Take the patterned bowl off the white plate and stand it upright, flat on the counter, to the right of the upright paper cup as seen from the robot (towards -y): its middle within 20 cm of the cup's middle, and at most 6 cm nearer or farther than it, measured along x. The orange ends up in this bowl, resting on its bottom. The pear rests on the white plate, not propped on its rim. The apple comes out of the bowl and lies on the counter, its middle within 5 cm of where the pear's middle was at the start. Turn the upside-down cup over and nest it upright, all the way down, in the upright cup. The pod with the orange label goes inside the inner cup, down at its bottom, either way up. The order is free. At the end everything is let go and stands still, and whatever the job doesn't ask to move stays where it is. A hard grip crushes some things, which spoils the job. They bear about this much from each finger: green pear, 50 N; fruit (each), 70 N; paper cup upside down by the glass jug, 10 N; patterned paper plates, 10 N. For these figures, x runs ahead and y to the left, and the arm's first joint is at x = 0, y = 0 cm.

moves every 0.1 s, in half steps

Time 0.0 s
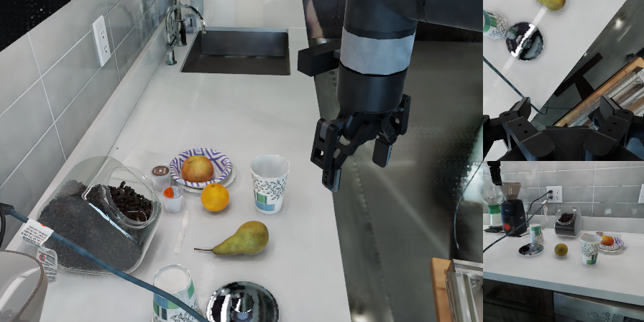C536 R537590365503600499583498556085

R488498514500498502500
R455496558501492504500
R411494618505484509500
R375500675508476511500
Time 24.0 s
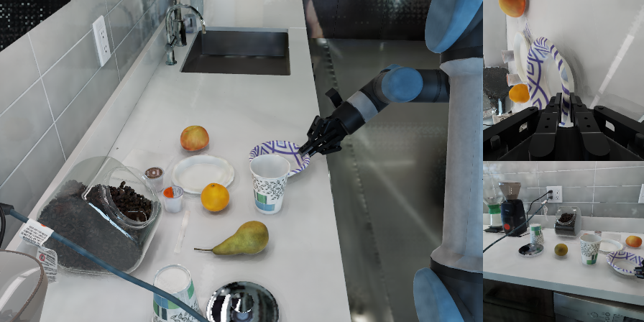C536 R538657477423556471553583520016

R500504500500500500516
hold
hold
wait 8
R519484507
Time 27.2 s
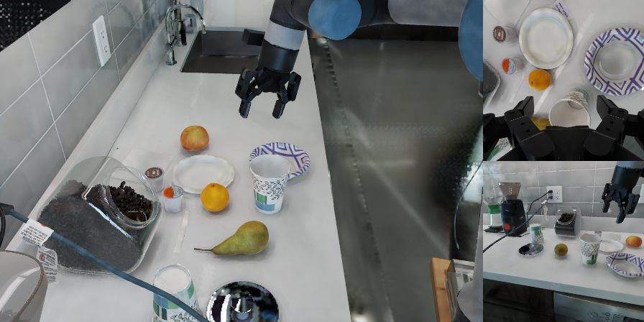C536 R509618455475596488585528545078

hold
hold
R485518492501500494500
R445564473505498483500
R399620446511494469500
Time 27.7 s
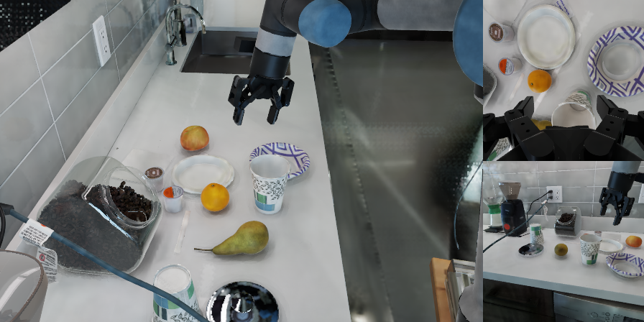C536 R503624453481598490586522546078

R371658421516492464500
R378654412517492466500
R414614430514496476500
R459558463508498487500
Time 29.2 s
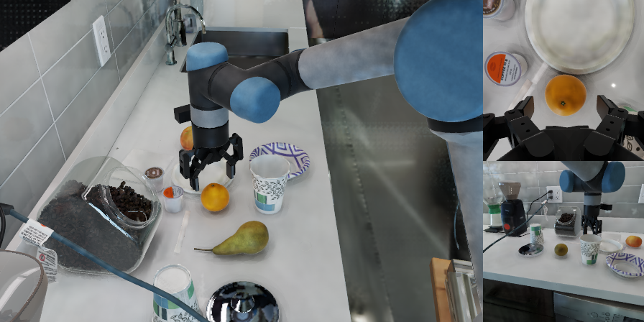C536 R483651439500600500586500551078

R502534500
R502522500
R502522500
R502526500
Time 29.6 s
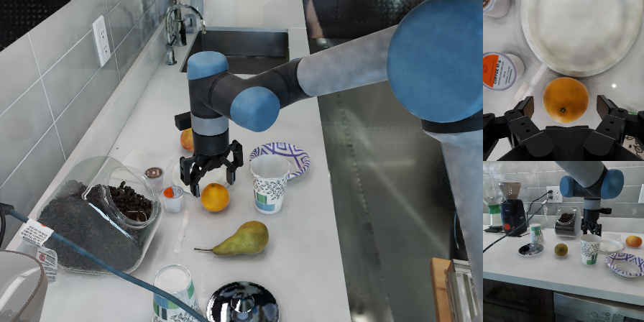C536 R483656439500600500586500551078

R502526500
R502520500
R502516500
R502516500
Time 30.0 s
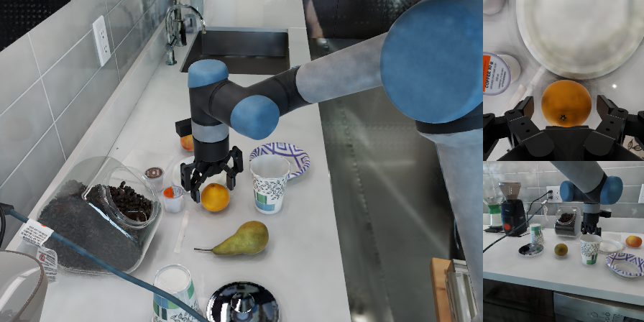C536 R483659439500600500586500551078

R502512500
R502506500
hold
hold
hold
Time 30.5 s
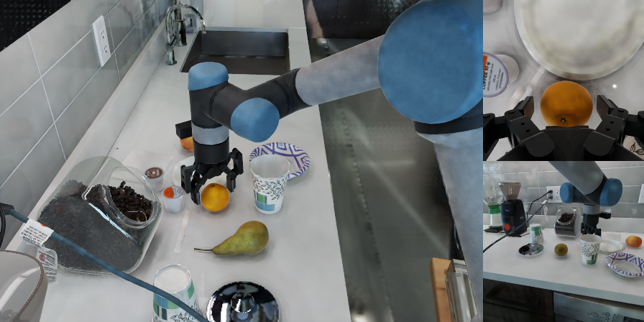C536 R483660439500600500586500551078

R502500500500500500460
R502500500500500500460
R502500500500500500460
R500498500500500500460
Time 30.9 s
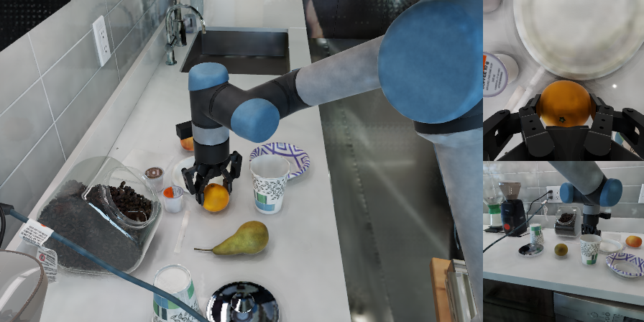C536 R483661438500600500586500551056

R500498500500500500460
R500498500500500500460
R500498500500500500460
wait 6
R501474504
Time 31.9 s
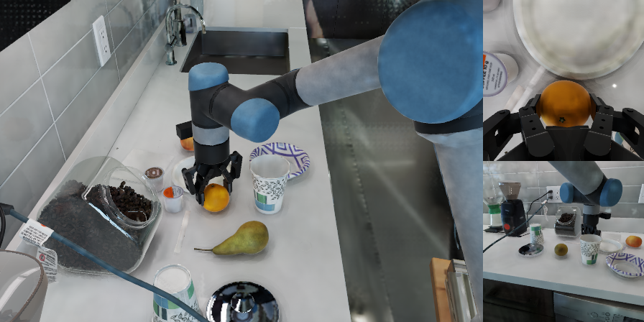C536 R484660438500600500586500551056

R505450507
R521428532500492500490
R536426554500486500490
R547424574502480500490
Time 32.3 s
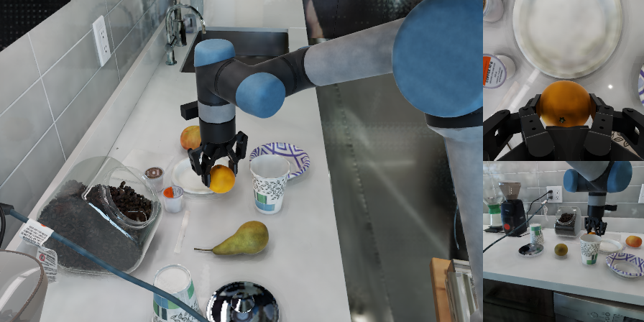C536 R488649444501600499583500556056

R547422574502480502490
R549422574502480502490
R549422574500482502490
R531450549500488500490
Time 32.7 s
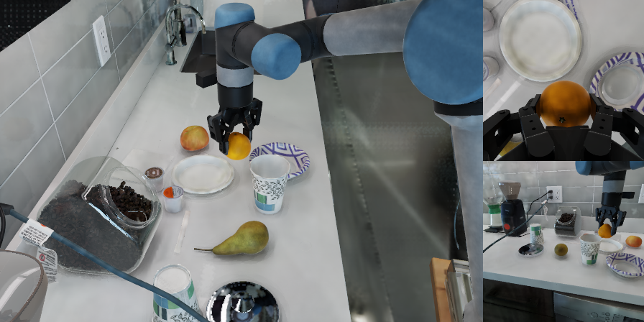C536 R496638456500600500577500564056

R513474522
R498496502
hold
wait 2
R529526523502508500490
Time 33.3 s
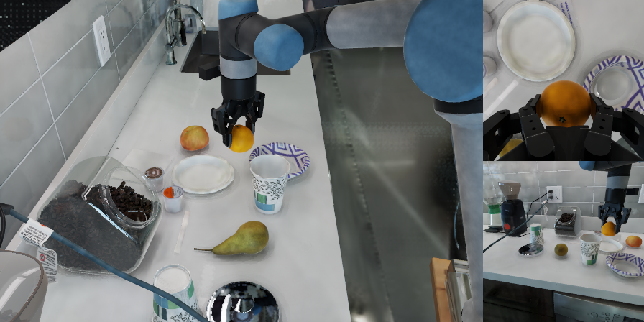C536 R498635459500600500575500566056

R599584566500522500490
R667636595500536500490
R662630580498532500490
R591572537500518500490
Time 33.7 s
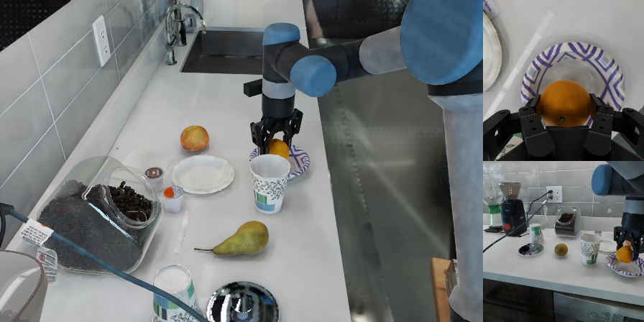C536 R520652472500600500585500553056

R527524508
R502506498
R502504498
R502504498
R500504500
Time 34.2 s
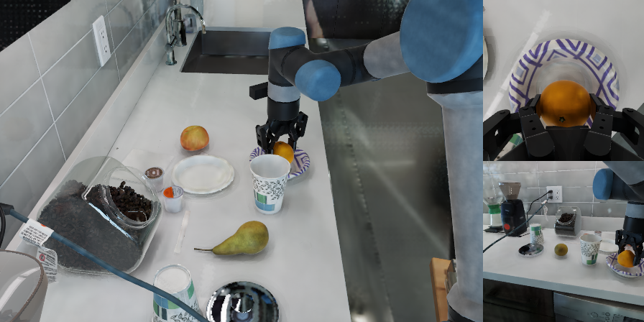C536 R523655473500600500586500551056

hold
hold
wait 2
R500512500
R500522500
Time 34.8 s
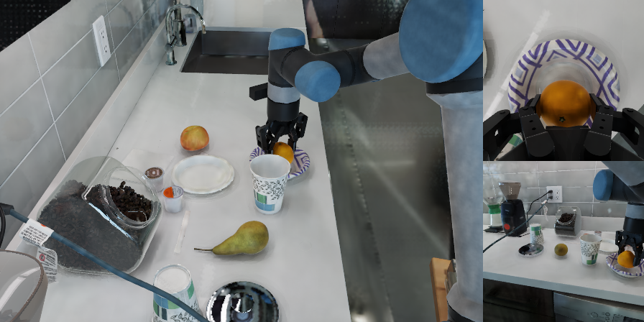C536 R523656473500600500586500551056

R500528500
R500524500
R500516498
R500510498
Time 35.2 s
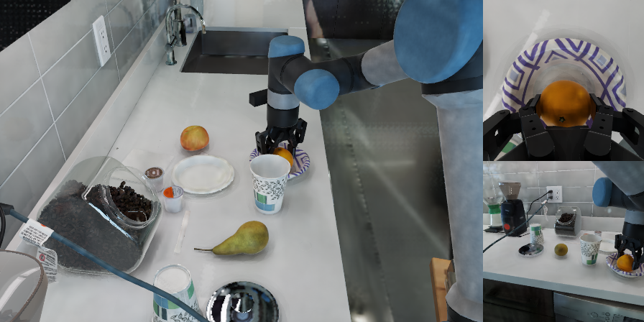C536 R523660473500600500586500551056

R500506498
R500504498
R500502498500500500522
R500502498500500500522
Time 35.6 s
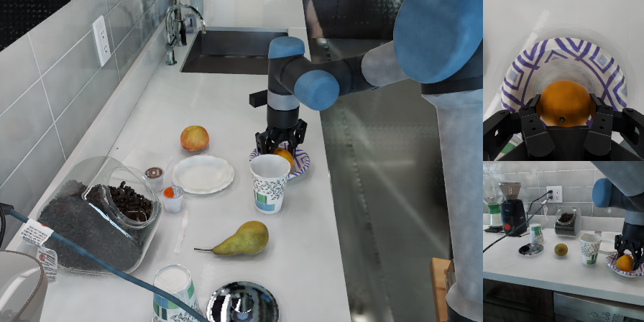C536 R523660473500600500586500551056

R500476500500500500522
R500450500500500500518
R483422489500492500505
R465416476500482500500
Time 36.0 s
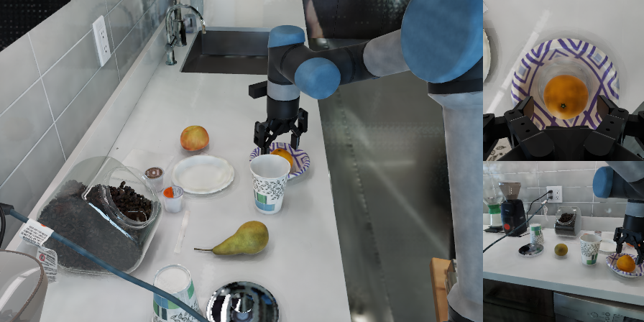C536 R522652472500600500585500553078

R437418460500470500500
R425424452502464500500
R417430447502460500500
R417430447502460500500
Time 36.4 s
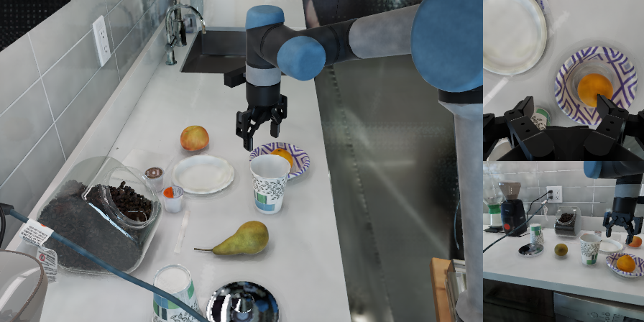C536 R509640463501600500571500570078

R418430445500460500500
R418428445500460502500
R418428445502460502500
R416428444502460502500
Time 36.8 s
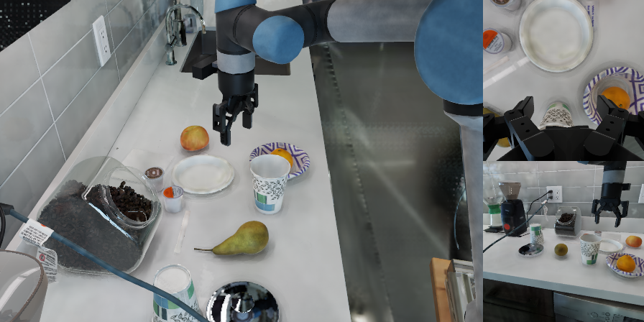C536 R495629453500600499552500585078

R445452465502474500500
R476474484500488500500
R500496500
R498496500
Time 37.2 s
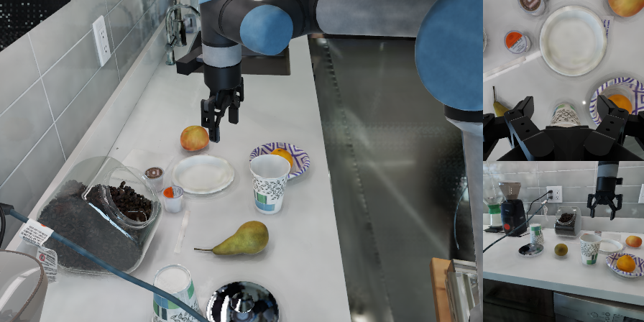C536 R490624450500600500545500589078

R498496500
R498496500
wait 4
R500506488500494500500
R503524456500480500500
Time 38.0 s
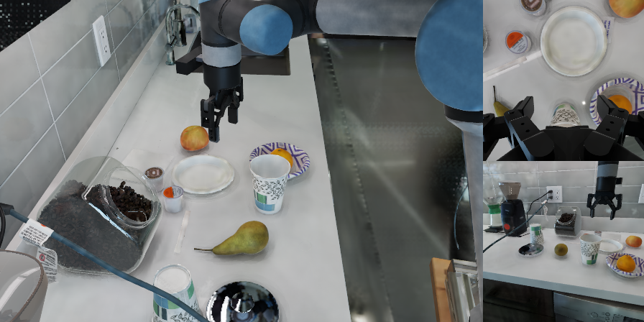C536 R490625449500600500543500590078

R510550412500460500500
R520572372500442500500
R530586347500430500500
R541588338502428500500
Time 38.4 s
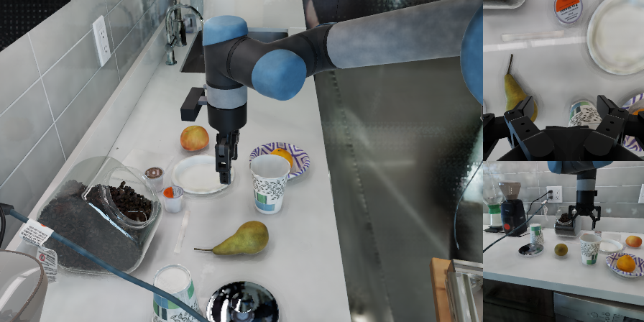C536 R493636430501600499515500599078

R548582346502432502500
R548566372500444502500
R536544414500462500500
R518520462500484500500
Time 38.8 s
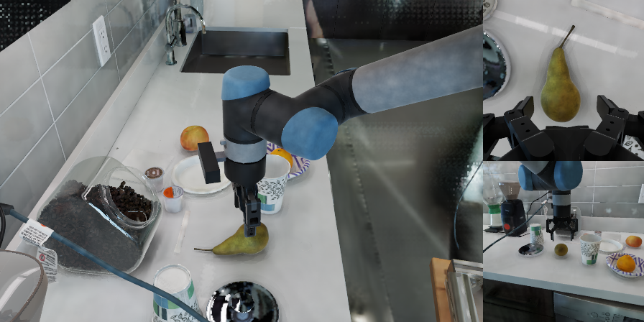C536 R501649406500600500477500597078

R505506491
hold
hold
hold
R504512499500498500500
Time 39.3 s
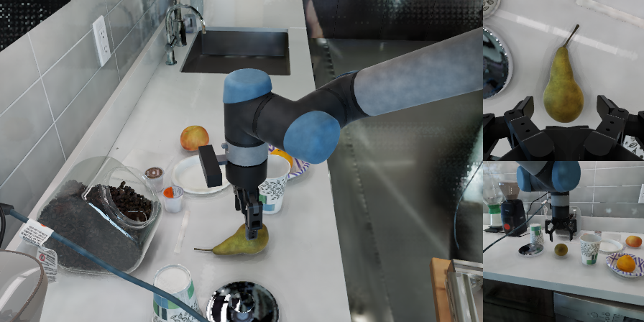C536 R501649405500600500476500597078

R506524499
R506534499500496500500
R506536501500496498500
R504524501
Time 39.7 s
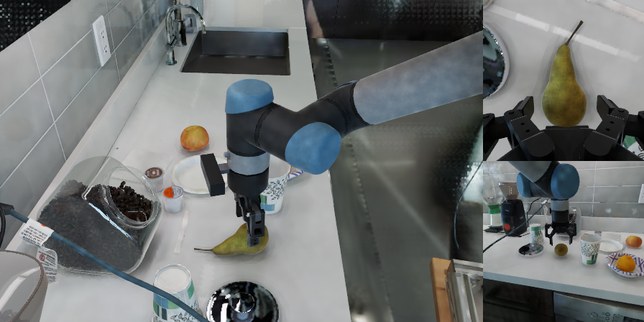C536 R502654405500600500474500597078

R504526501
R502528498
R502528498
R502522498
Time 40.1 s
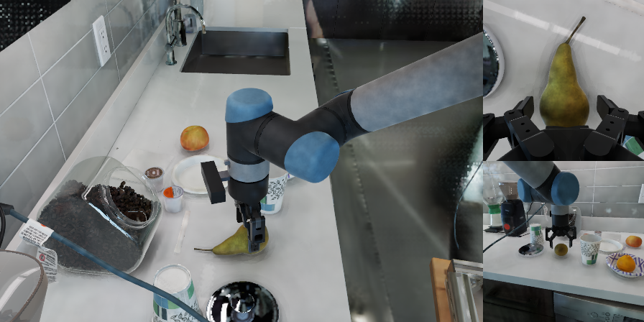C536 R502658405500600500474500596078

R502522498
R502520498
R502516500
R502508500
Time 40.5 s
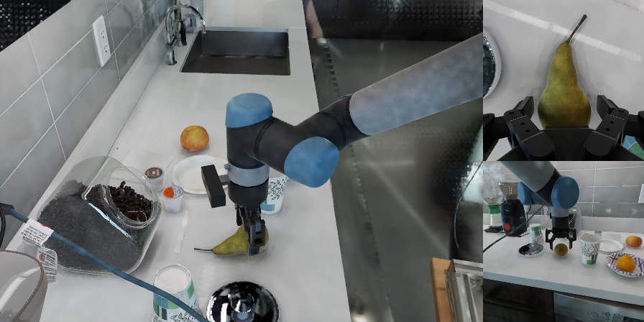C536 R502660405500600500474500596078

R502508498
R502504498
R502504498
R502504500500500500460
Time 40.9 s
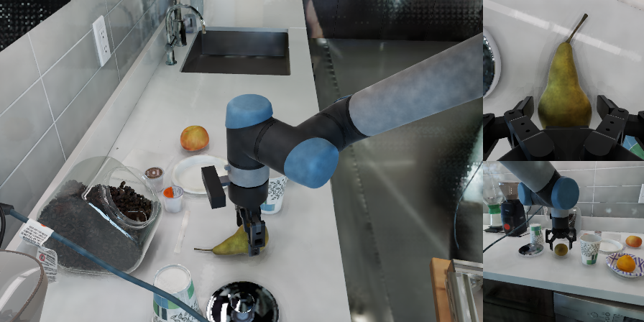C536 R502660405500600500474500596078

R500504500500500500460
R500502500500500500460
R500500500500500500460
R502498498500500500460
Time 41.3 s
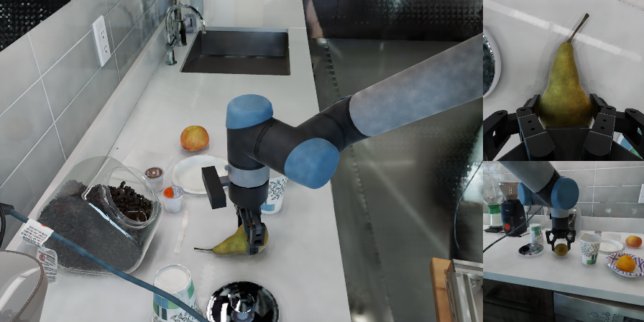C536 R502660405500600500474500596059

R500498500500500500460
R502498498500500500460
hold
hold
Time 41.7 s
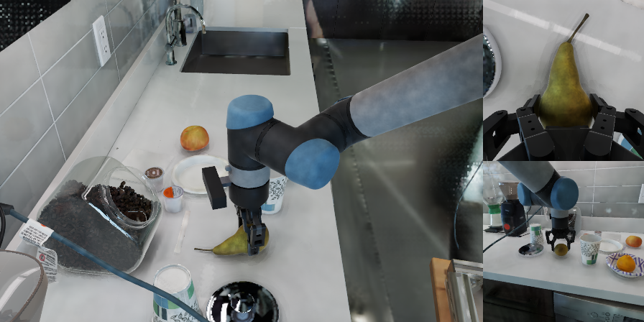C536 R502660405500600500474500596059

hold
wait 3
R497472506
R492448511
R475428543500494500490
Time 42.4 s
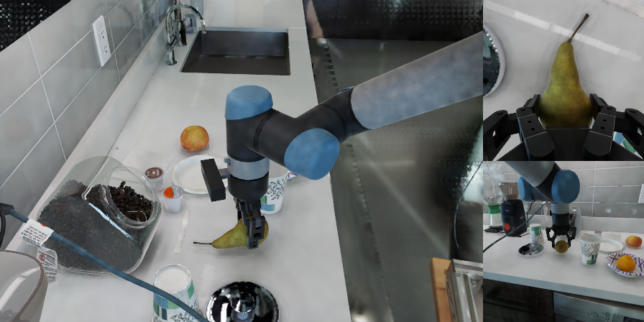C536 R502655406500600500473500596059

R459432570500490500490
R447432593500488500490
R447434593500488500490
R447434591500488500490
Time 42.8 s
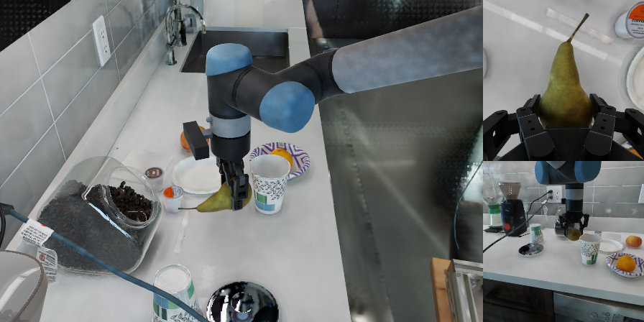C536 R493642421500600500466500594059

R447436591500488500490
R466462560500494500490
R485486528
R500504502
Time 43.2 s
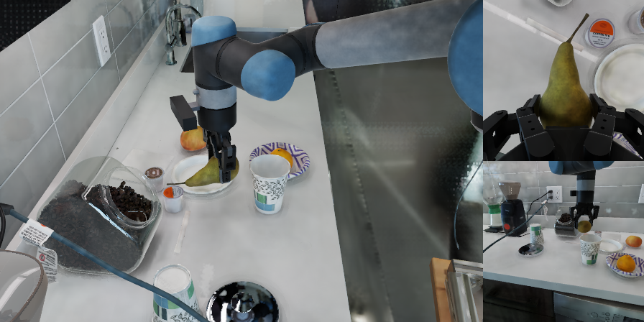C536 R487636430500600500463500593059

hold
hold
R494512523
R482538576500506500490
R470574641500514500490
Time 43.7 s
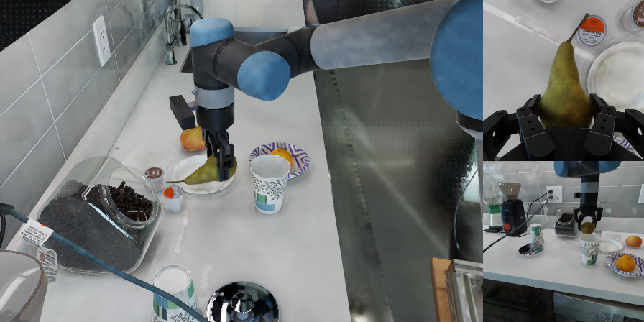C536 R486640438500600500464500593059

R470604680500518500490
R481610675500516500490
R492584626500512500490
R498544562500506500490
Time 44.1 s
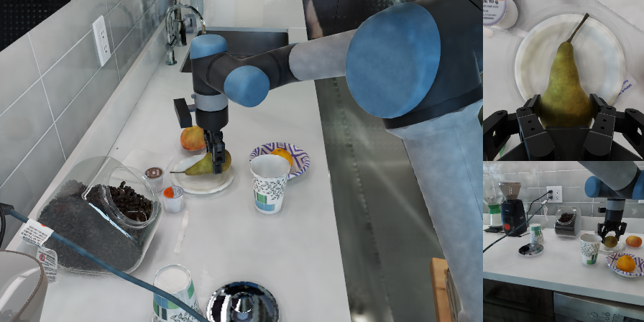C536 R482656464500600500473500596059

R500512516
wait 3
R498508500
R498518500
R500520500
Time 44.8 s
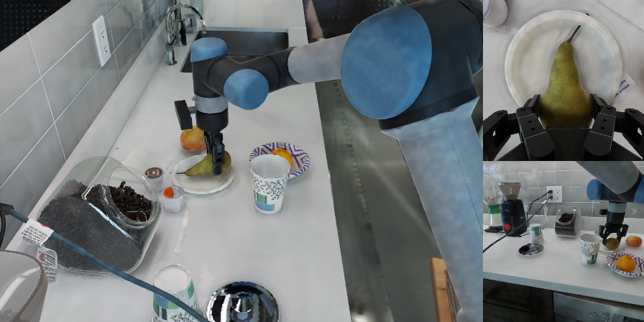C536 R482658466500600500474500596059

R500516498
R500508498
R500506498
R500504498500500500518
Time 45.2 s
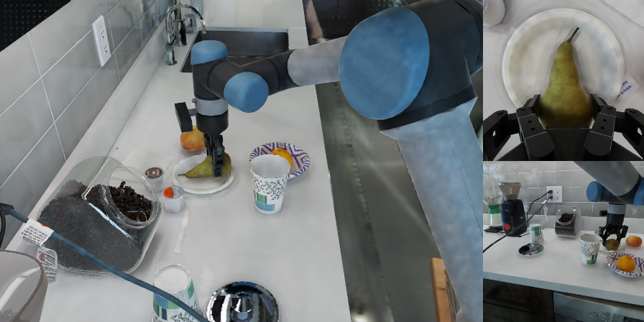C536 R482660466500600500474500596059

R500504498500500500518
R500480498500500500518
R500454498498500500514
R500418498500492500509
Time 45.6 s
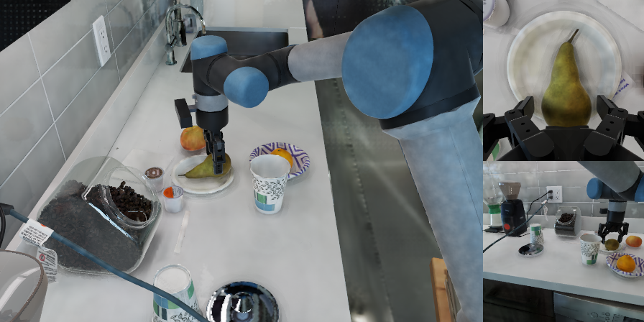C536 R482657466500600500474500596077

R500400500500486500507
R500424500502488500507
R498462502
R498492500
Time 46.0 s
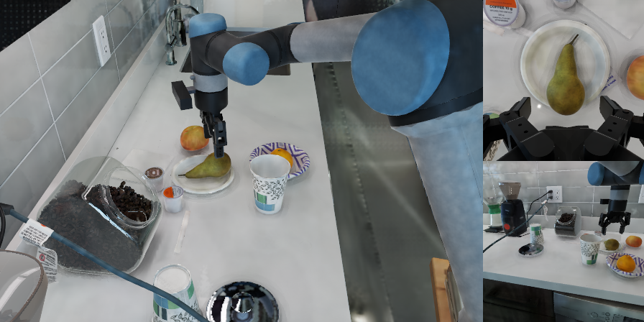C536 R482646466501600500468500595085

R498492500
R500494500
R500494500
R500496500
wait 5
R497502493498500502500
R494508475495498507500
R488518449487496516500
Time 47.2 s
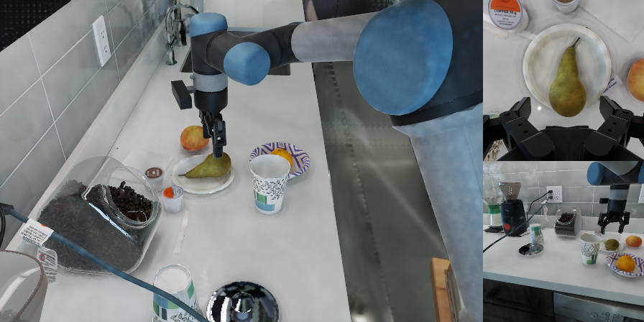C536 R482646464498600498467501594085

R482526420482492525500
R476528395477490533500
R475526373474490538500
R476522355471490544500
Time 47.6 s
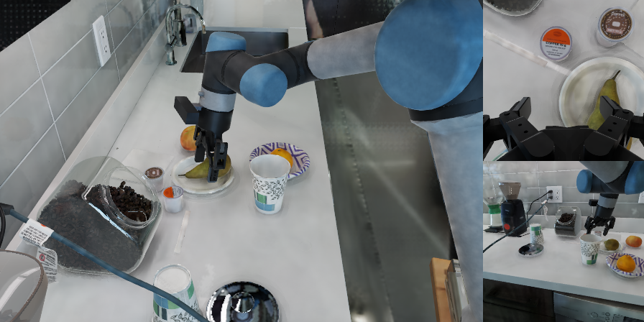C536 R477650444478596483461507592085

R481514339470488548500
R486500328470488552500
R494486321471488556500
R502474320471490558500
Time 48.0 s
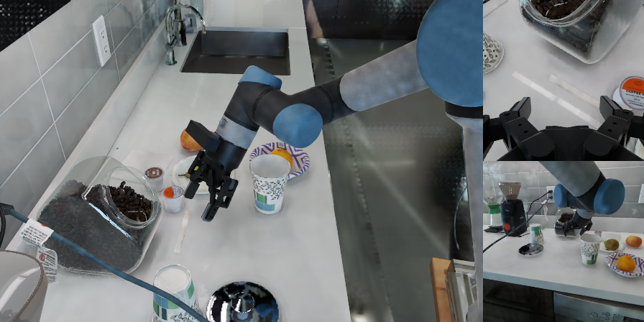C536 R475651417454582466452510587085

R511464324473490558500
R520452333473492555500
R526446344476494551500
R532444361478496547500
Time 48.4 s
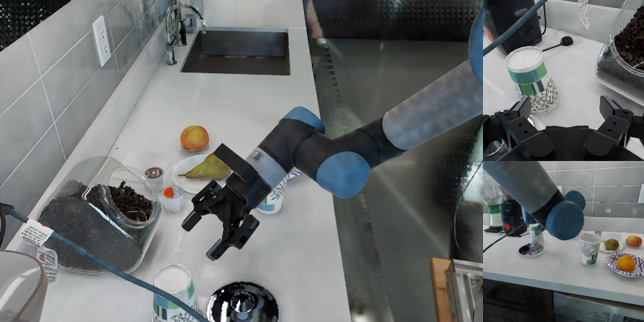C536 R478643385432555451445506583085

R535448380481498544500
R533454404484498536500
R527464429490498527500
R517476458494500515500
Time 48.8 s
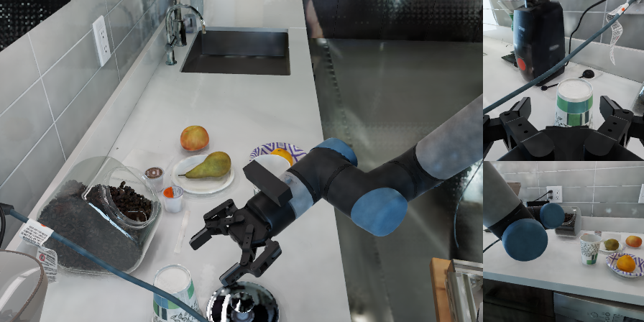C536 R484634365423531445442500582085

R509490483497500508500
R502498498
hold
hold
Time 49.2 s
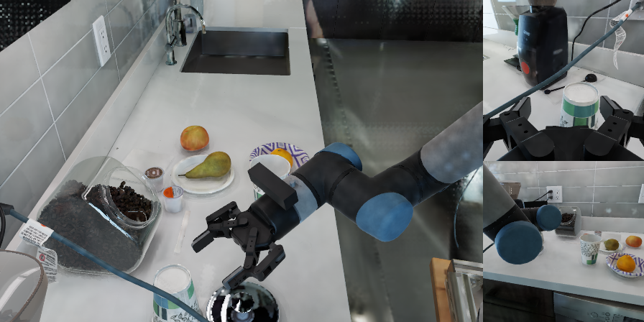C536 R485633364422529445442500582085

hold
R498502502
R487508504
R475518504
R463530504500500498500
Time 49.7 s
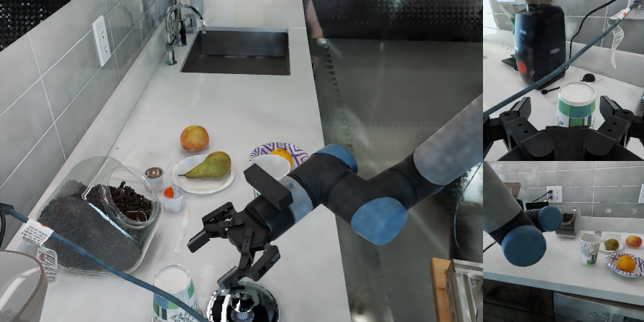C536 R482635364422529445442500582085

R457540501
R454548497
R453552491
R456556485
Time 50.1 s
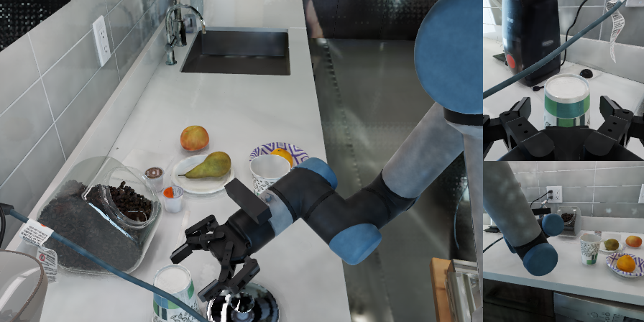C536 R474643364422530445442500582085

R460554482
R469550479
R477540480
R486528486
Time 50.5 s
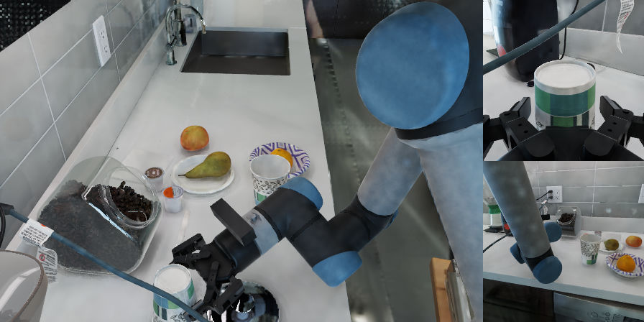C536 R469650361422530445442500582085

R493514493
R498508498
R498504498
R498504498
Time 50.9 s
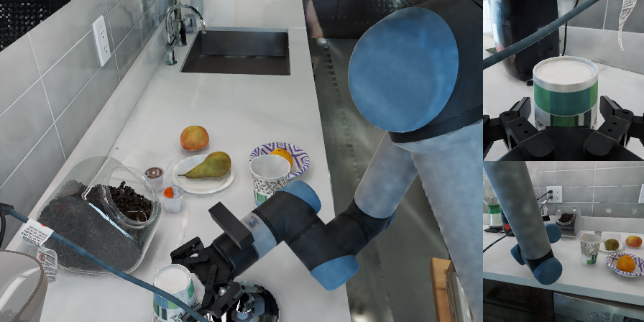C536 R468651360422530445442500582085

hold
R500504500
hold
R500502500500500500491
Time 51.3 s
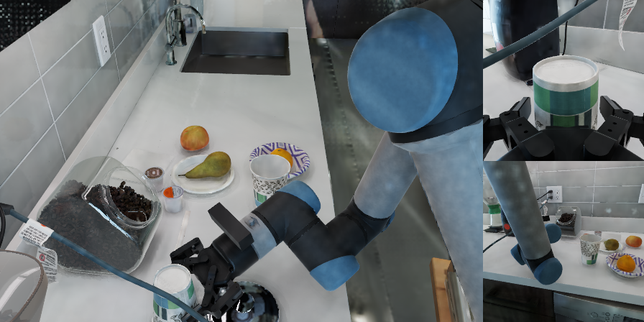C536 R468652360422530445442500582085

R500502500500500502491
R500500500500500502491
hold
hold
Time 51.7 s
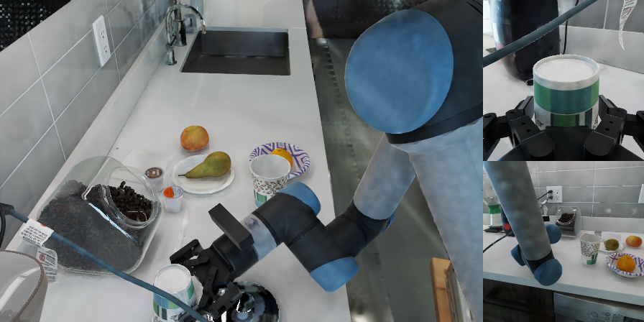C536 R468652360422529445442500582076

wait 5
R500502500
R500504500
R500506500
R500506500
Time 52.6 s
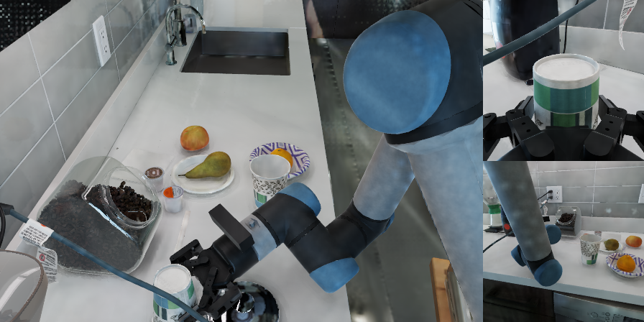C536 R468652360422529445442499582076

R500506500
R500508500
R500508500
R500508500
